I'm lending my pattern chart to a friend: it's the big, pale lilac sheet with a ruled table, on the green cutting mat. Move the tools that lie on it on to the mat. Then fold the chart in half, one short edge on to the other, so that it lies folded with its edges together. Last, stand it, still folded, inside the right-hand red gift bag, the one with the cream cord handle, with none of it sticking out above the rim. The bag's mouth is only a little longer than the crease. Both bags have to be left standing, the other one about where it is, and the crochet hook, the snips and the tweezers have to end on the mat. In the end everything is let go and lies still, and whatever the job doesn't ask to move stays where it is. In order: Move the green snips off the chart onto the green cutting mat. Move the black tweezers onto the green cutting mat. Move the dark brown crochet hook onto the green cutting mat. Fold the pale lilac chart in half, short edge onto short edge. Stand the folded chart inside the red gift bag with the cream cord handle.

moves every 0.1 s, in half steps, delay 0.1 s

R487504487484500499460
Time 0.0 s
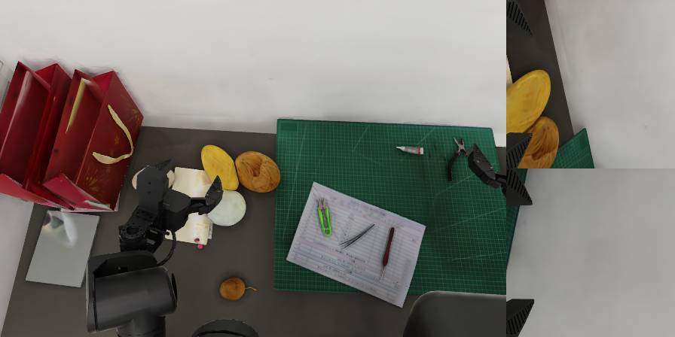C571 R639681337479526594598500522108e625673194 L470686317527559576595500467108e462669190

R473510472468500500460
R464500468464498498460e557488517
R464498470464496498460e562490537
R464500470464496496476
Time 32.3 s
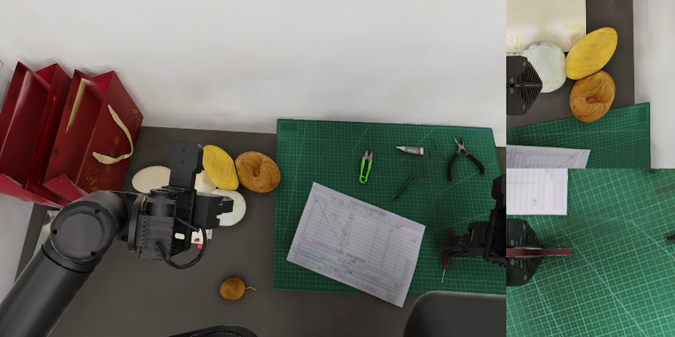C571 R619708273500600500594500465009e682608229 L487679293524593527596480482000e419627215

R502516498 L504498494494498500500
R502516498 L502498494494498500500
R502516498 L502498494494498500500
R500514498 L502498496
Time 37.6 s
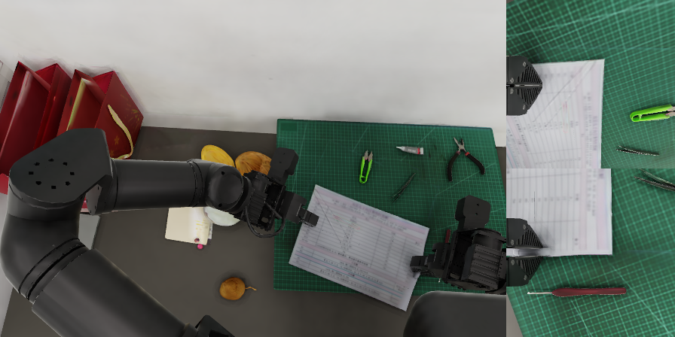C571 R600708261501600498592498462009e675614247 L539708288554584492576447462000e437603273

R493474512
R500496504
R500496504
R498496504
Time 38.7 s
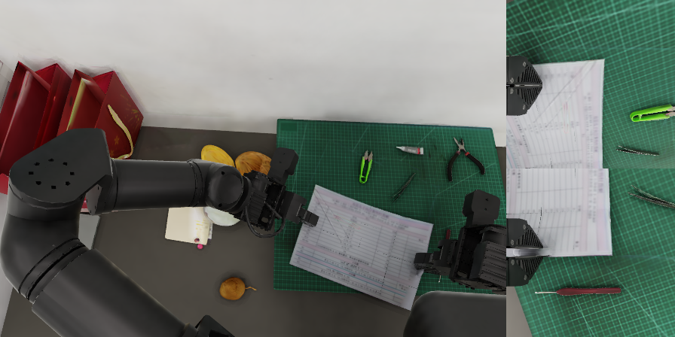C571 R599702263501600499592499461009e676611247 L539708288554584492576447462000e437603274

R463434522 L502514498
R475458517 L502510498
R471462518 L500510498
R461454516 L500510498
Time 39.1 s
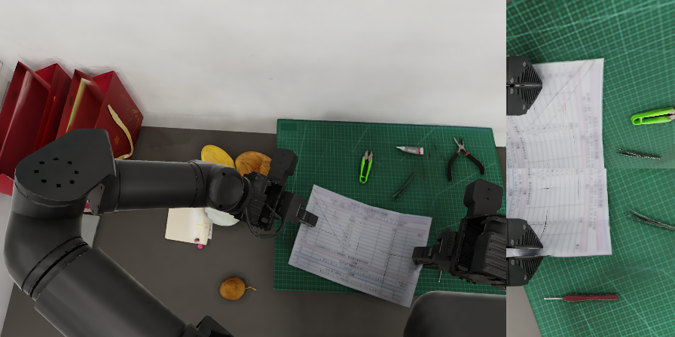C571 R593692265501600499592499461009e672608254 L539710289554584492576447462000e438604274

R451442525 L500512498
R467464518 L500510498
R463472520e466478540 L500506498
R451470521e451480555 L500504496
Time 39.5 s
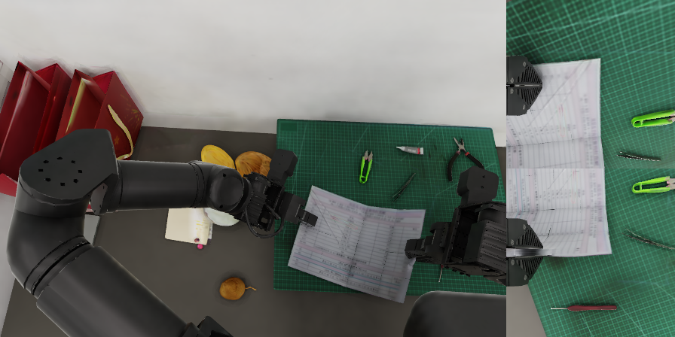C571 R586684268501600499592499462009e666605263 L539712289554584492576447462000e438604274

R436462531 L500504496
R461476520 L500504496
R457484520 L500504496
R445486523 L500504496
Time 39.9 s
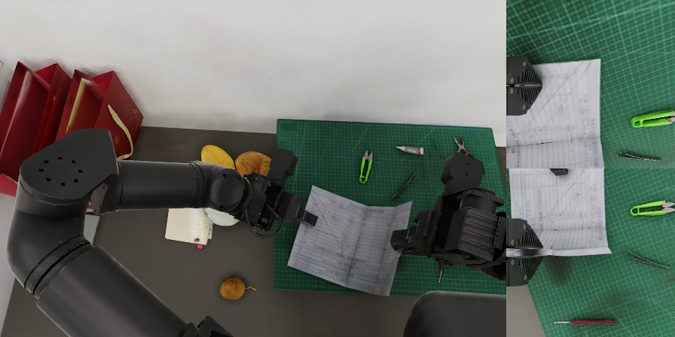C571 R577678272501600500592499462009e656602273 L539712289554584492576447462000e438604274

R430486528 L500504496
R430494528e434520542 L498504496
R428502528e432526536 L498504496
R433508522 L498504496
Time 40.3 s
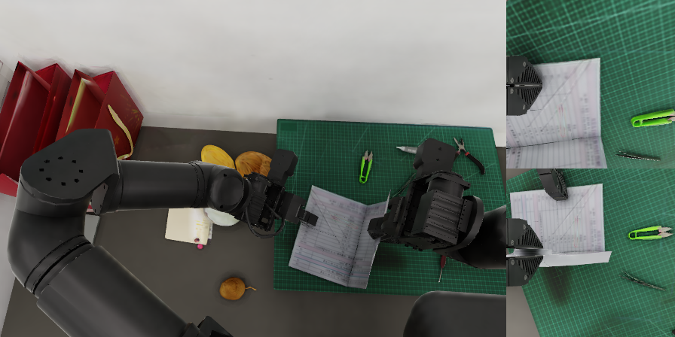C571 R564676278501600500592499462009e644603281 L539712289554584492576447462000e438605275

R437516523 L498504496
R437524525 L498502496
R443526521 L498502496
R453528517 L478484505
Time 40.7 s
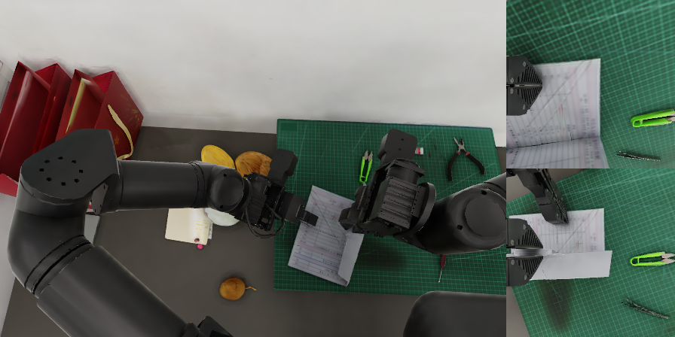C571 R552679282500600500592500462009e631606286 L539712289554584492576447462000e438604274

R457530516 L455466514
R465528512 L457460522
R469530510 L452466527
R471534510e476530503 L442470527
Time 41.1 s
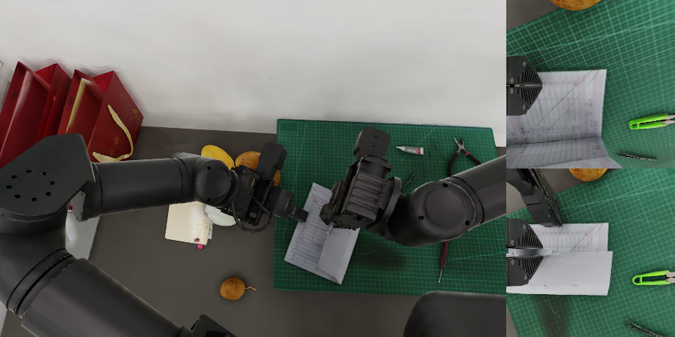C571 R544684286500600500592500462009e623609288 L532706291554584491576447462000e433601269

R471536508e474532501 L434472532
R482524501 L461482522
R482528505 L461480522
R475540511 L449472517
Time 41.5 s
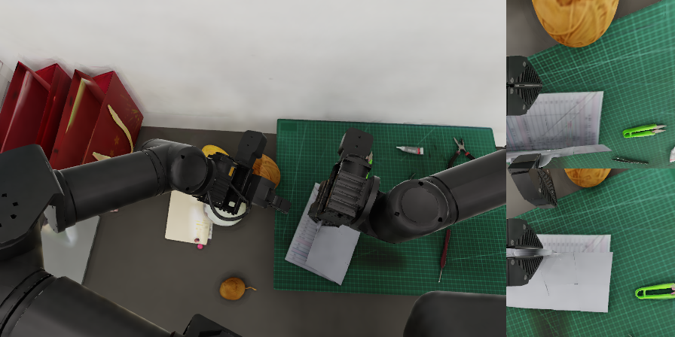C571 R539689288500600500592500462009e618613289 L522702295554584492576447462000e428600262

R478542507 L449472525
R480546505 L453468519507496510500
R480550507 L451468515509494517500
R486540501 L473472509507496510500
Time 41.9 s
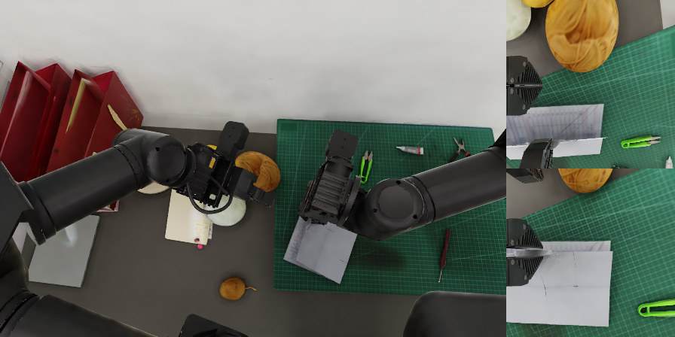C571 R534697290500600500592500462009e614617289 L511697299549587495580452462000e425599256

R490536499e492532494 L482478505506498508500
R492536502e494534492 L482480499504498508500
R494536498 L484480501506498508500
R494524500 L490488499504498506500
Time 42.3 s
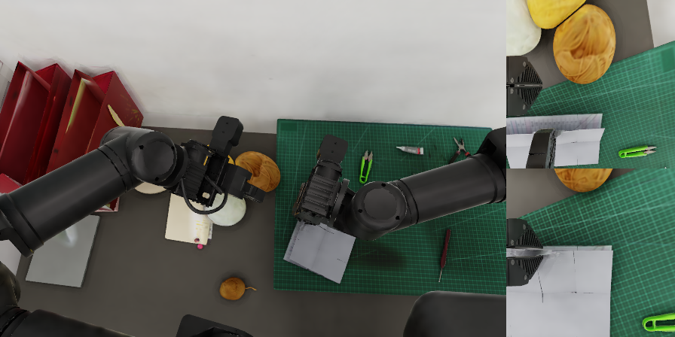C571 R532703290500600500592500462009e612622288 L506693300543590499584460463000e422599251

R496522498 L496490498
R498520498 L494492498502500502500
R498520498 L494492500
R498518500 L498492498500500502500
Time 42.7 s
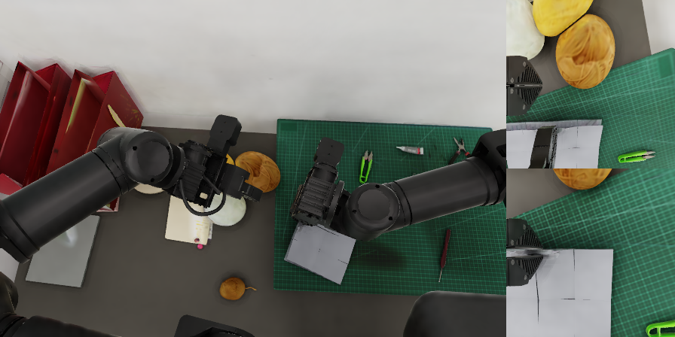C571 R532707291500600500592500461009e611624287 L504691300540592501585463462000e422599249

R498518498 L498494498500500504500
R498518498 L496494500
R498516498 L496494498502500502500
R498512498 L498494500
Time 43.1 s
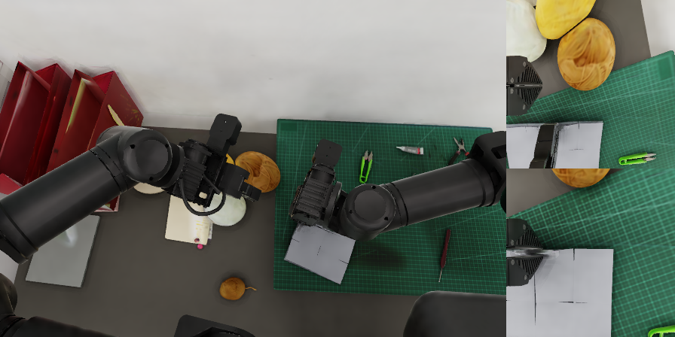C571 R531709291500600500592500461009e610625287 L503690300538593502586466463000e421599249

R500508498 L502496496
R500506498 L502498496
R500504498 L502498496
R500504498
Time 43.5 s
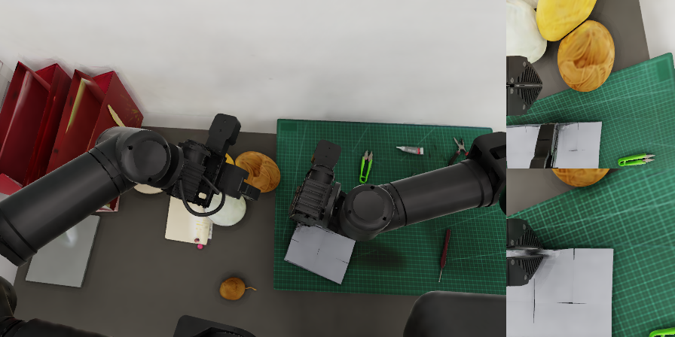C571 R531710291500600500592500462009e610625287 L502690300538593502586466463000e421599248

R500504498
R500504498
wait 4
R500500500500498500523 L500500500500500500530
R500500500502498500523 L500500500500500500530
R500500502502500500519 L500500500500500500525
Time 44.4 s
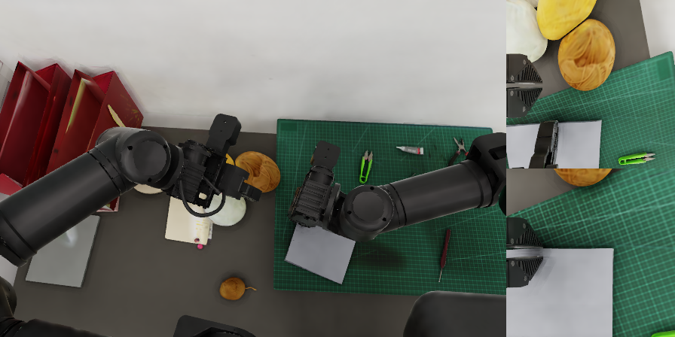C571 R531711290500600500593500463017e610626287 L503690300538593502586466462012e421599248

R500498502500502500508 L500500500500500500510
hold
hold
hold
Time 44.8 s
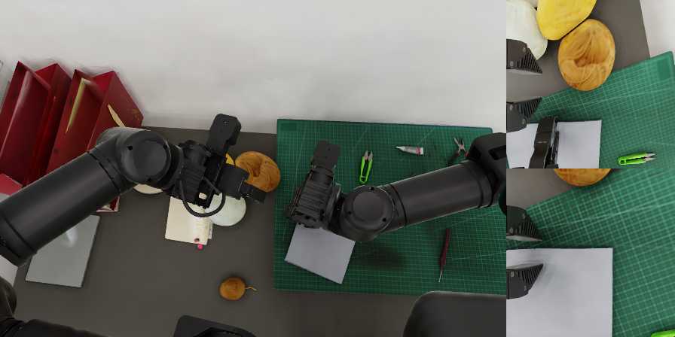C571 R531711290500600500593500462030e610626287 L503690300538593502586466462029e421599248

hold
R510470501
R520442503
R520436509
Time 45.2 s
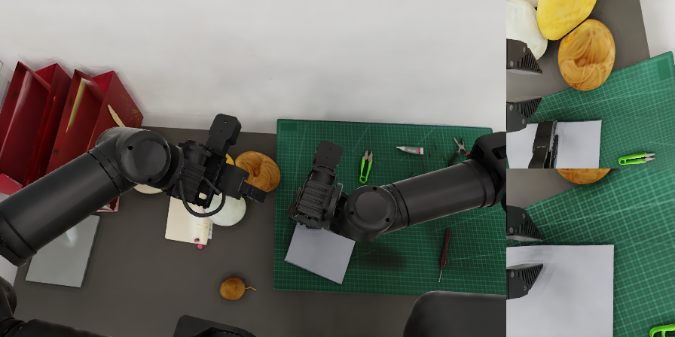C571 R533707290501600499593499462030e612624287 L503690300538593502586466462029e421599248

R539458512504492504500 L522506493508498506500
R561476513506484508500 L547512487515498513500
R561486513506486506500 L551512475513500511500
R563490512506486504500 L549512475513500513500
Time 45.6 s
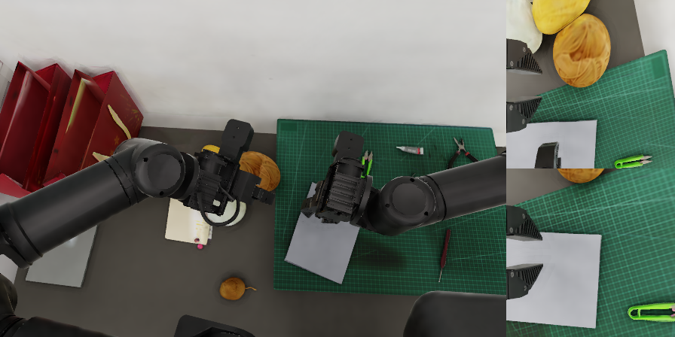C571 R541700292497600502595503468030e624619287 L508691299532594510589474462029e422599250

R567490512506486506500 L551514477515498513500
R573492514506488504500 L554514473513502513500
R571492514506488504500 L547514477513502513500
R573492512504486506500 L545516480515500513500
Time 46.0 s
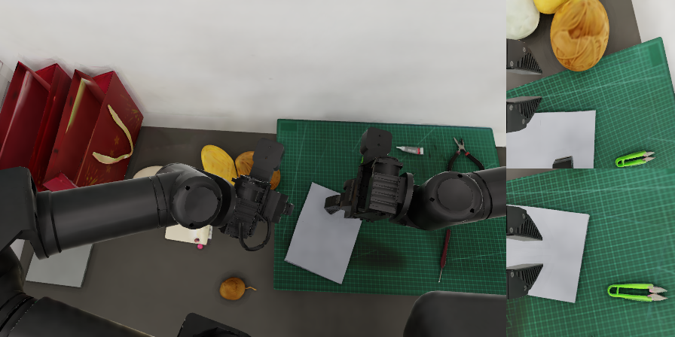C571 R554698294493600505597508478030e640615282 L517694296522595521591487461029e426597257

R573490514504488506500 L543518478515500513500
R571490514506488504500 L541528478510500509500
R571490512506488504500 L539536478506500504500
R567492512504488504500 L533538482504500504500
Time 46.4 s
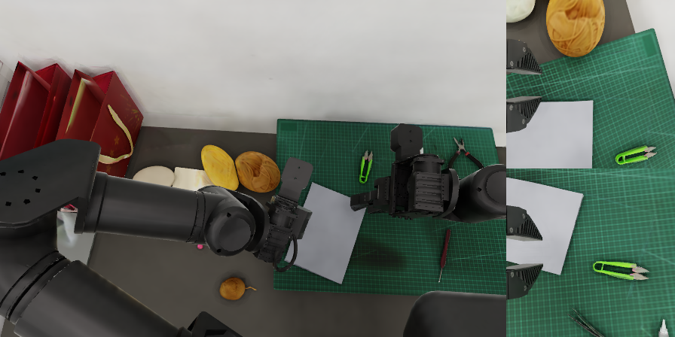C571 R568696296488599507598512488030e655611274 L524698294514594531592498462029e435597270

R543494510502494502500 L525526485
R536496510502496502500e530502470 L516524493
R532496506504494504500e530504468 L512528501
R534498506502496504500 L508530498
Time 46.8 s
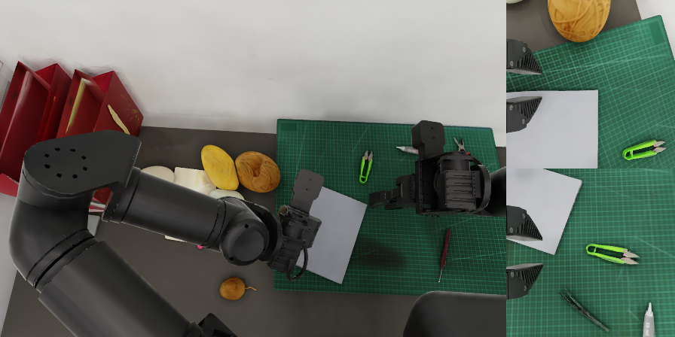C571 R577695298486599508599515494030e663609266 L529703291513594532592500462029e441601277

R526498503502494502500 L506524498
R522496505 L506520500
R518496505 L506516500
R516498503500498502500 L504514500
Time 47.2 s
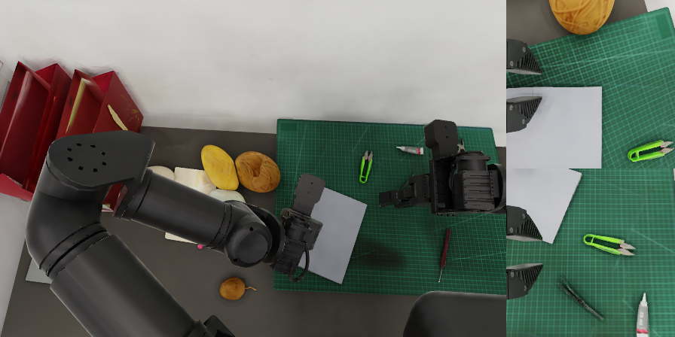C571 R582695298484598509599516497030e667609262 L530708291513594531592500462029e444604279

R514498503500496502500 L504512502
R516498505 L504512502
R514498505502498500500 L504512502
R512498503 L504510502
